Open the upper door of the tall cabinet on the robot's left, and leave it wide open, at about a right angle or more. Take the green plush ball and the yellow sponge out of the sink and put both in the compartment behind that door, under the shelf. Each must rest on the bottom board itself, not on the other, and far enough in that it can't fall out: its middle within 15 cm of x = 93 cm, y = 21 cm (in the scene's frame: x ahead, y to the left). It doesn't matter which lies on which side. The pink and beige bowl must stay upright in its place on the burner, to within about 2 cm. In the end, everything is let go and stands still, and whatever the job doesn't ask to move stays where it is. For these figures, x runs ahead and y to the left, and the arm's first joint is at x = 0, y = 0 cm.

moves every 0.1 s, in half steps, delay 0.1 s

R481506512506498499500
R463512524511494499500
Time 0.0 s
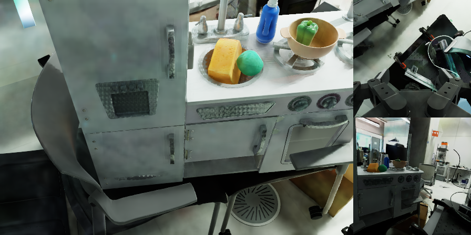C551 R582585316499600501596501471085

R424524549521490498500
R389534569530486498500
R360544586538482496500
R339548597545480495500
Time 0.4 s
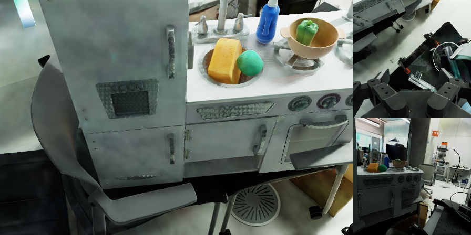C551 R575586322500600509597502474085

R328552603547478496500
R323554606549476495500
R318556606549476495500
R318556606549476495500
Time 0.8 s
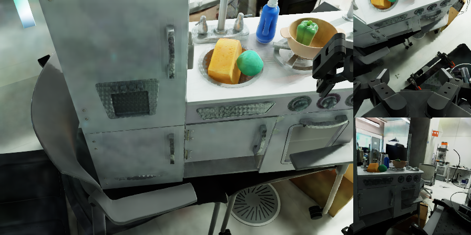C551 R558591333501597526598504482085

R318556606549476495500
R318556606549476495500
R318556606550476497500
R318556606550476497500
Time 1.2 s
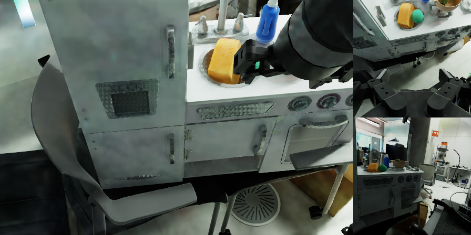C551 R534598348499588548600504495085

R322554604549478495500
R324552603549478495500
R349546587543480496500
R371540574537484497500
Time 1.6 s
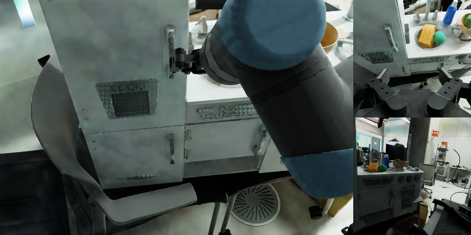C551 R513604361495576565600503505085

R412530548523488497500
R445520529514494497500
R469512514508496498500
R485508506
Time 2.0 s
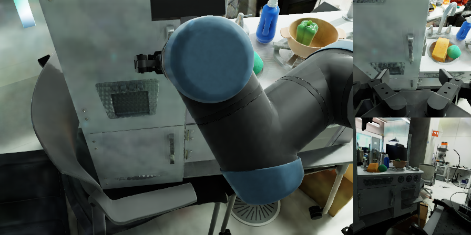C551 R500607369492568573599501511085

R492506502
R496504500
R497504499
hold
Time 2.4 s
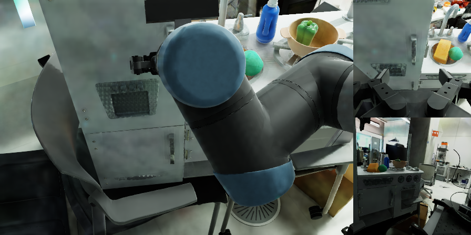C551 R499608369491567574599500512085

hold
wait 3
R501514515504500500493
R499528532510500502493
R497556563520500503478
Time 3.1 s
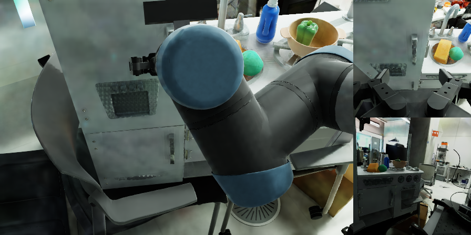C551 R499608369491567574599500512085

R494580589529500503478
R495584595529502503477
R497582594527502504478
R500566581519502501487
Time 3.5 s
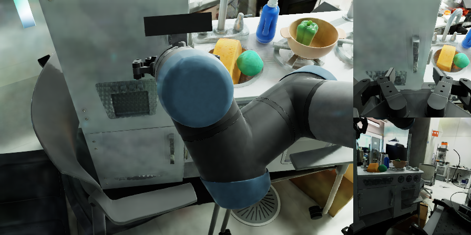C551 R497616378490559580599500512064

R500552570512502501489
R501534549507500501460
R501520533503500501460
R501512520503500501460
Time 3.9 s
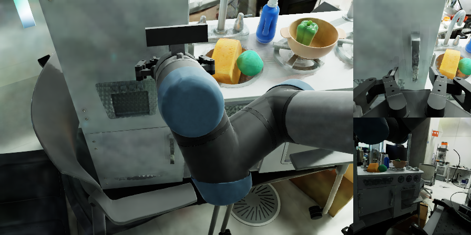C551 R497623386490554584599500512052

R502506512500500500460
R502502508500500500461
R503502505500500500476
R504500503500500500487
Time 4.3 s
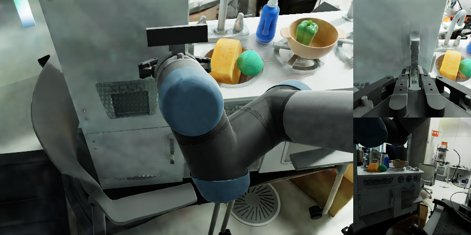C551 R497624388490553584599500512013

R505498497500500500488
R506498499500500500488
R506498499
R506498499
R506498499
R506498499
R504498500
R504498500
R505498502
R505498502
R505498502
R505498502
R505498502
R505498502
R505498502
R505498502
R505498502
R505498502
R505498502
R503498485500510500490
R501498468500518500490
R495498439500534500490
R491498417500546500490
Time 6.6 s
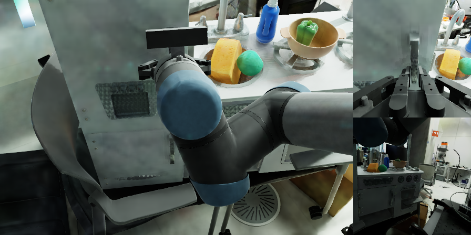C551 R497624386492553584600500509012

R482498401500554500490
R475498391500560500490
R472496398500556500490
R470498407502550499490
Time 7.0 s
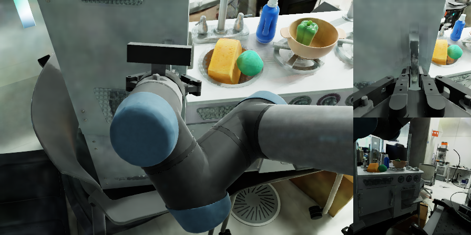C551 R495624375510554584599501488012

R482498435502530499540
R494500458502512499540
R506500477502496499540
R515500490501484497540
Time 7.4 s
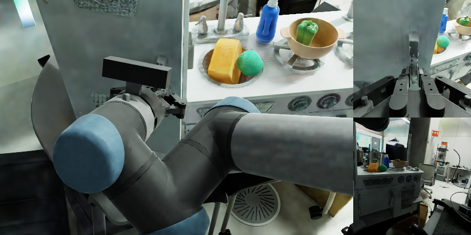C551 R492624366522554581596501474018

R514500497502466499540
R513498502502450499540
R508496507500434500534
R504494512502422499533
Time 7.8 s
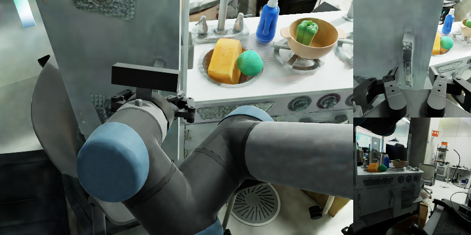C551 R494625366512554583599500485057

R498492517503414501523
R492490520503410501510
R485490519503412501500
R481490516503414501500
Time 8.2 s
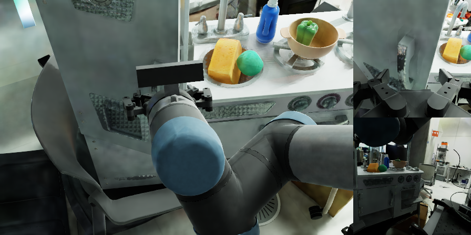C551 R494625368484554582598500520085

R471490488503438501500
R462490461503462501500
R452490433503484501500
R443492412503500501500
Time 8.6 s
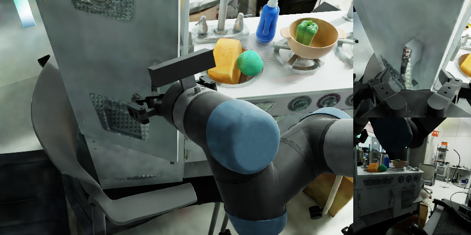C551 R490625368461554575589500546085

R430494396501510502500
R421494388501516502500
R409494385501518502500
R401496387501520502500
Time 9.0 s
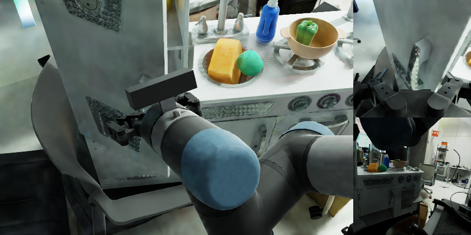C551 R483624356463553576590500544085

R392498396500520500500
R389498404500520500500
R389498416500518500500
R390498427500518500500
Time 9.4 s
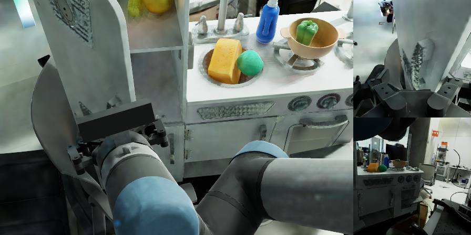C551 R471624344469553579593500536085

R393500438500516500500
R396500448500516500500
R404500458500514500500
R409500464500512500500
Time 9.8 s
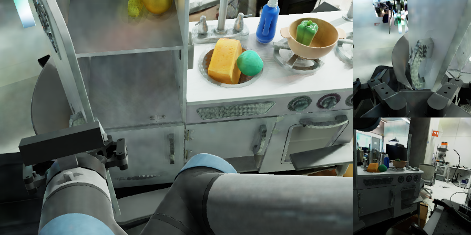C551 R458624337475553581596500529085

R415500472500512500500
R420500476500510500500
R427502481500510500500
R433502483500508500500
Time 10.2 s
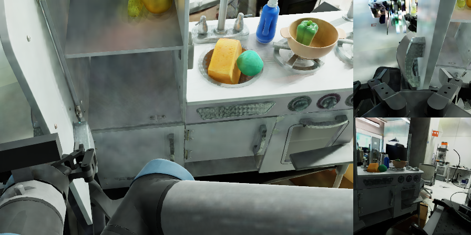C551 R448624333479553582597500524085

R437502488502508499500
R441502490502508499500
R443500491500508500500
R446500492500506500500
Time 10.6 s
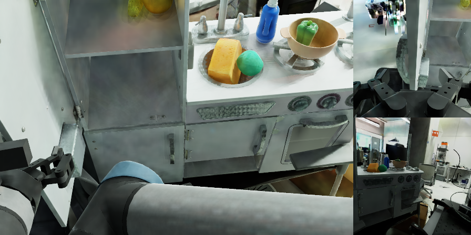C551 R440624332482553583598500521085

R461500493
R472502494
R484502495
R491502496
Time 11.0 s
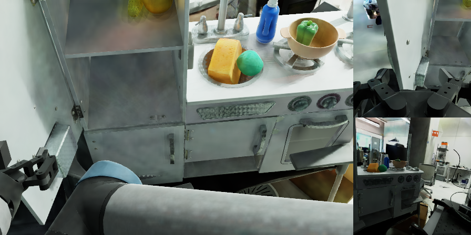C551 R435624332484553583598500519085

R494502497
R495502496
R495502496
R498502496
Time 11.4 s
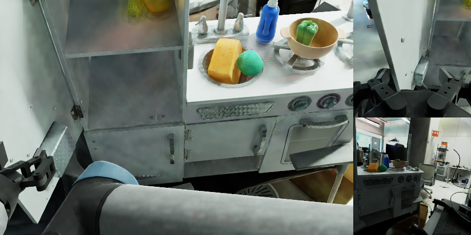C551 R435624332484553583598500519085

hold
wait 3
R505500479
R510500454
R548498441496496497500
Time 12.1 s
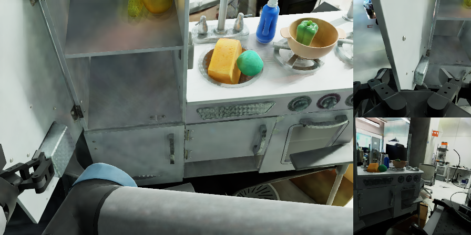C551 R434624330484553583598500519085

R586496435495490494500
R632494467487482489500
R664496498483476484500
R682498538478470480500
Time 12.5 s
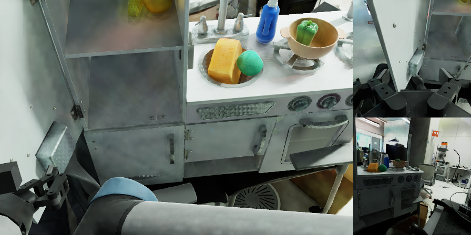C551 R441625324483555582598498521085

R692500565476466476500
R689502591474462475500
R684504607473460474500
R679506619470458473500
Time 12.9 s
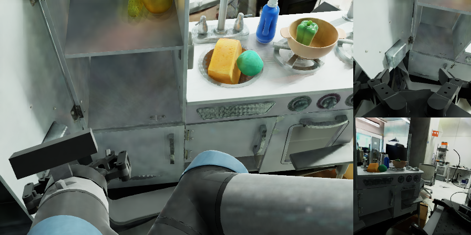C551 R462626329479564574594492534085

R676506627470456473500
R674508630469456471500
R673508633469454471500
R673508633469454471500
